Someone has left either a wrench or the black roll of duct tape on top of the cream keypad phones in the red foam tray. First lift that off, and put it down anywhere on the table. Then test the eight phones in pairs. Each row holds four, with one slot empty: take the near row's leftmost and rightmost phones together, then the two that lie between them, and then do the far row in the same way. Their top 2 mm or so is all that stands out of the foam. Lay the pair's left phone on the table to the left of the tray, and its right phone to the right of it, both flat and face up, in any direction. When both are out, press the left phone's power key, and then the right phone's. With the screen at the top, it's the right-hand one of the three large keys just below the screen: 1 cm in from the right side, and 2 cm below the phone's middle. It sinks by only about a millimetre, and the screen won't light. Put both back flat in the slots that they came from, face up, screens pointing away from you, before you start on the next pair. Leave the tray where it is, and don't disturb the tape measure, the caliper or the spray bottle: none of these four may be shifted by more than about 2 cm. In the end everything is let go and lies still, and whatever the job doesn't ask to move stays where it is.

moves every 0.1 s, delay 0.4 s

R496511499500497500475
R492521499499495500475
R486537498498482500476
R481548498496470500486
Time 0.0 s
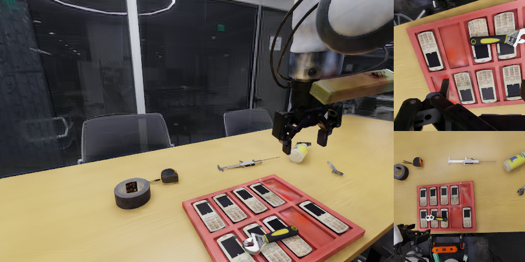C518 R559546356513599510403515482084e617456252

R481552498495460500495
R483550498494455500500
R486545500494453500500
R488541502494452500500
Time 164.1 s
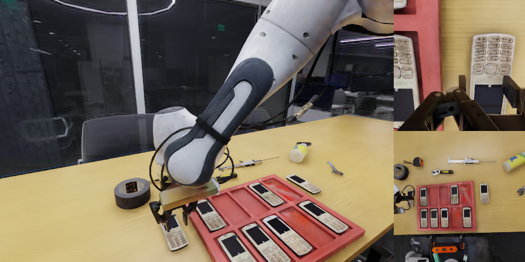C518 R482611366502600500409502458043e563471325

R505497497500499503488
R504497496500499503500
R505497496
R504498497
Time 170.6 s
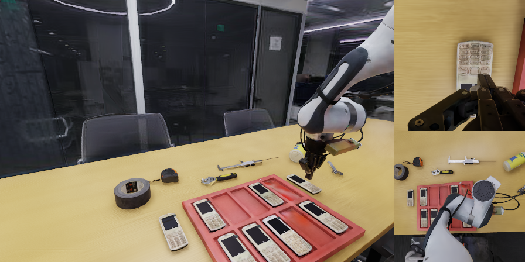C518 R611604422501600502409502458000e609461333

R497500503
R497496503
R497496502
R497496501
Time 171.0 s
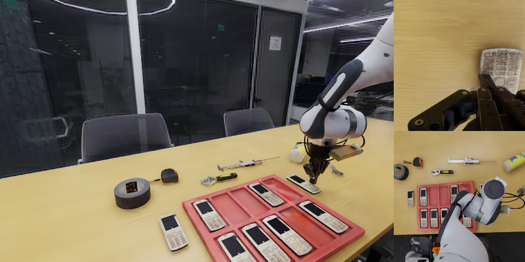C518 R616612424501600499410500457000e612466339

R497496501
R498497500
R498497500
R499498499
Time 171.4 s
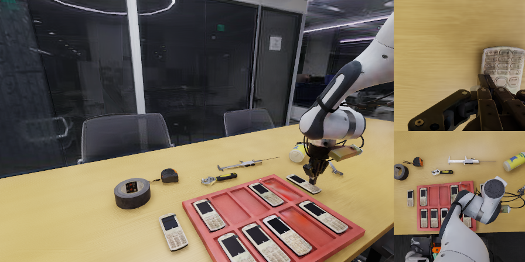C518 R616612425501600499410500457000e612467340

R500498498
R500498498
R501498498
R501498498
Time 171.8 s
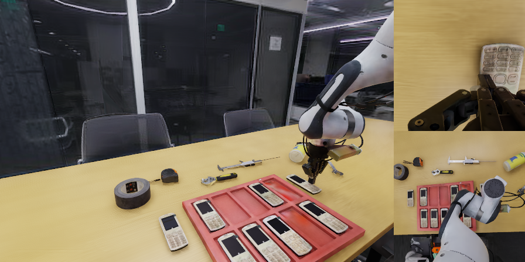C518 R615612426500600500410500457000e612467340

R501498498
R500498498
R500498498
R500499498
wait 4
R500503500
R500505501
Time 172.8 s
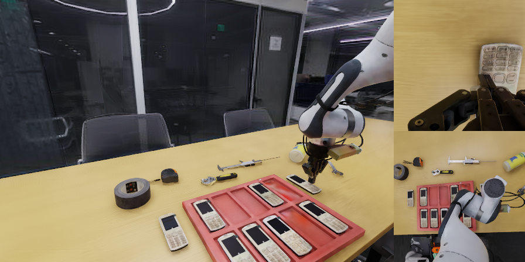C518 R615611425500600499410500457000e612466339

R500507501
R500508501
R500510502
R500511502
R500512502
R500513503
R500512504
R500510504
R500510505
R500510505
R500510505
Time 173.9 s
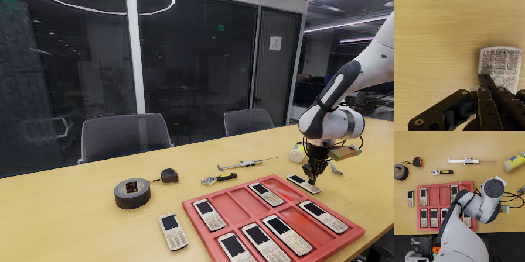C518 R615612425500600499410499457000e612467340

R500509505
R500509504
R500509504
R500509504
R500509504
R500509504
R500509504
R500509504
R500509504
R500502504
R500495504
R499492504
R498489505
R492490506501500500540
R487491506500500500540
R482494506500500500540
R480497506500501499540
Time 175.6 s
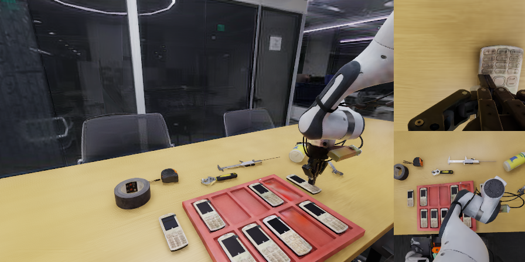C518 R615612425500600499410500457000e612467340

R484502505500502499540
R489506505500502499540
R495508505500502499540
R499509506500502499535
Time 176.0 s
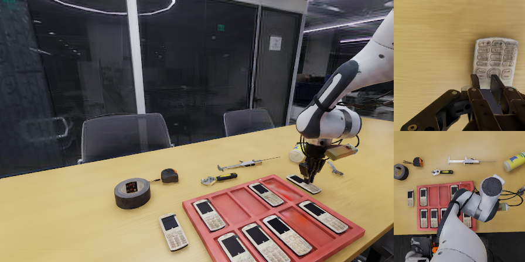C518 R612612426499600500411500455022e611467340

R501506506501502499527
R501504506501502499519
R501501506501502499511
R501498506
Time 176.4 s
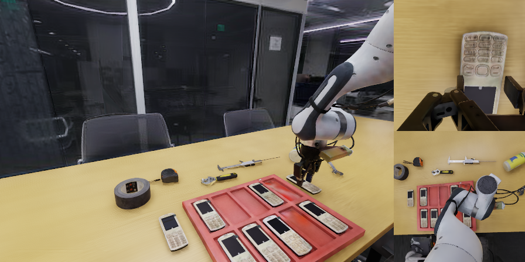C518 R608614426499600499411499455055e609468341

R501497506
R501497506
R501497505
R501498503
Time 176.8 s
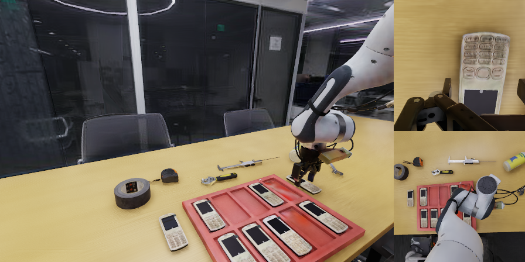C518 R608616426499600499411499455079e610469342

hold
hold
hold
hold
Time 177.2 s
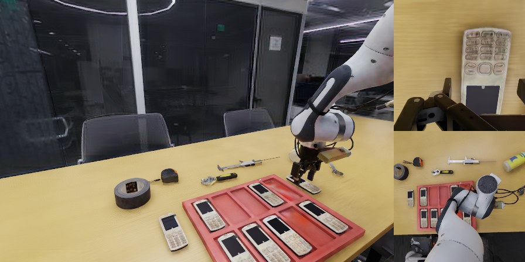C518 R608615428499600500410499457079e610469342

hold
hold
hold
hold
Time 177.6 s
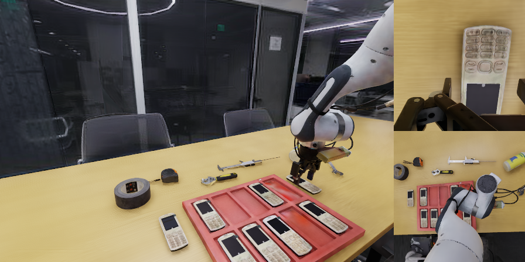C518 R608615428500600500410500457079e609469342

hold
R500500499500500500463
R500501499500500500463
R500500499500500500465
R500500499500500500474
R500493500500500500483
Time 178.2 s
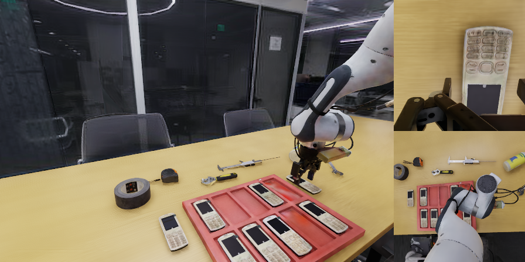C518 R608615428500600500410500457078e609469342

R500486500500500500487
R497473498500500500487
R494460496499500500487
R471458484
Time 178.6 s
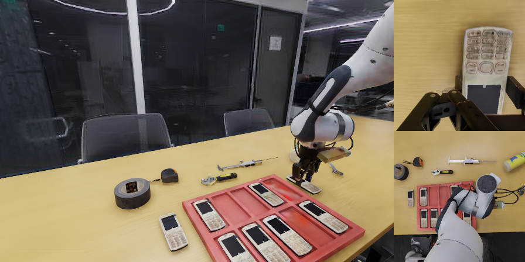C518 R608615428500600500410500457055e609469342

R450460473
R430471462
R421481453
R420488449
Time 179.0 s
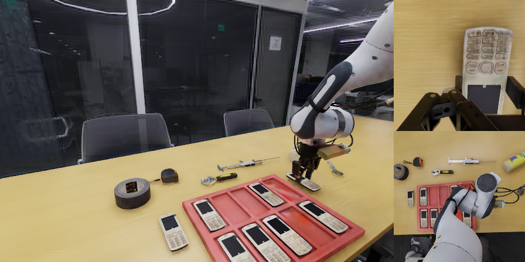C518 R607611429500600500410500457055e608467340

R423491450
R426492453
R427492456502501500490
R431492458
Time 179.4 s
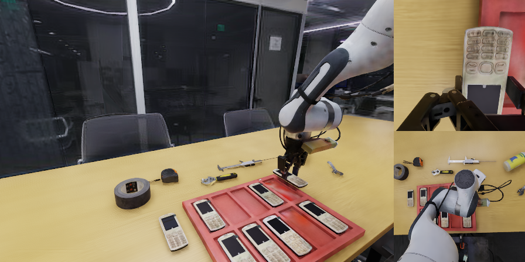C518 R587604421500600499410500457055e603462334

R433493460
R447498467
R459503474
R478510484
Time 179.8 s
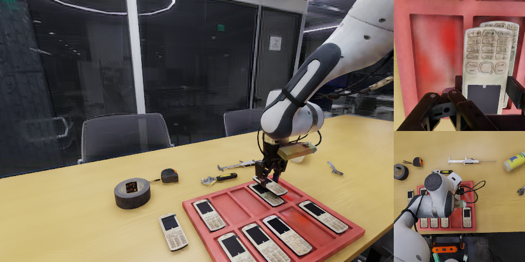C518 R562604408501600498410500457055e595460329

R491515492
R498514497
R501510499
R501504500
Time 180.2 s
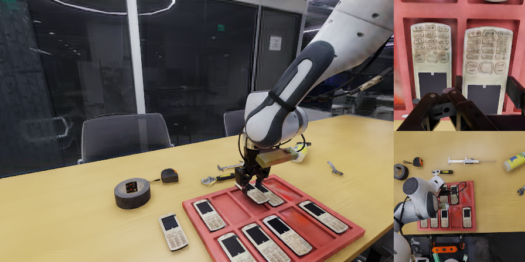C518 R544604399501600499410501457055e590459327

hold
R501498501
R501498500
R502499500
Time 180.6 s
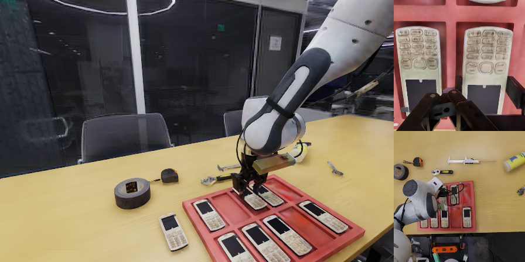C518 R543608397501600499410501457055e589461328

R501499499
R501499498
R500499497
R500499497
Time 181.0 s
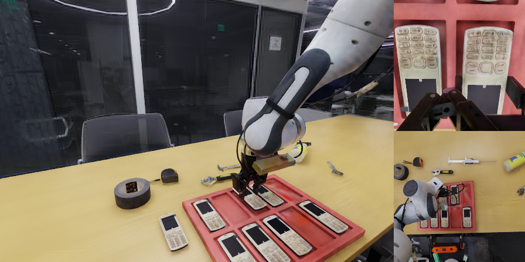C518 R542608398501600500410501457055e589461329

R499498498
R500498499
R500498499
R500498499
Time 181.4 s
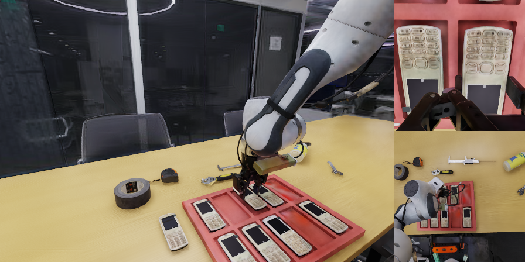C518 R543608398501600500410501457055e589461329

R501498499
hold
hold
hold
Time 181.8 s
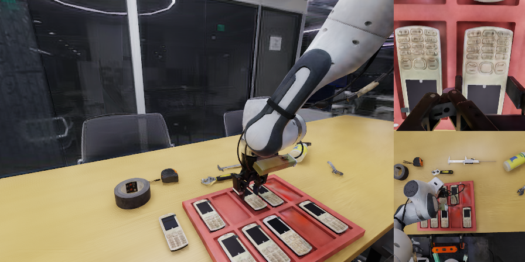C518 R543608398500600500410500457055e589461329

R500503501
R499505502499501500490
R499508502
R499511502
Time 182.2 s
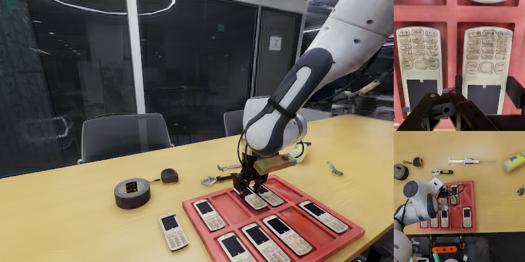C518 R543608397500600500410500457055e589461328

R499512501
R499513500
R499511501
R499510502
R498508503
R498508504
R498508504
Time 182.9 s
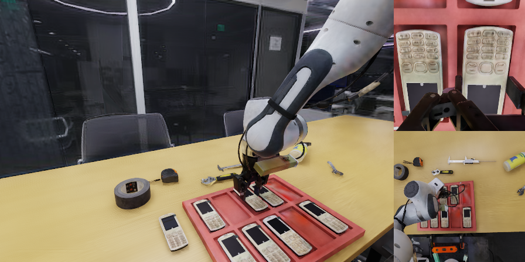C518 R543609397501600500409500458055e589461329

R498508504
R498507504
R499505504
R499503504
R500502503
R500500503
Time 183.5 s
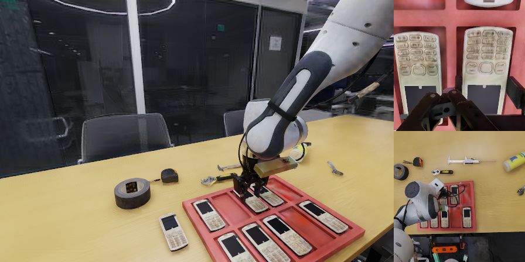C518 R543610396500600499409500458055e589461329

R500499502
hold
hold
hold
